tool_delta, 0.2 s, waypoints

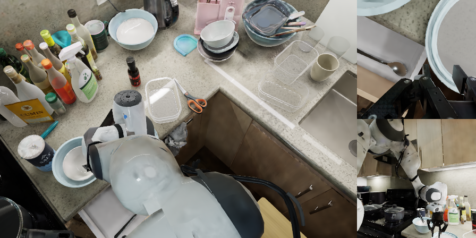R -160 943 342, -10 99 -11, 36 14 92, 37. Camera 1000, 0 88 47, 100 0 0

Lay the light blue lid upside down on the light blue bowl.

R469512485535519528499
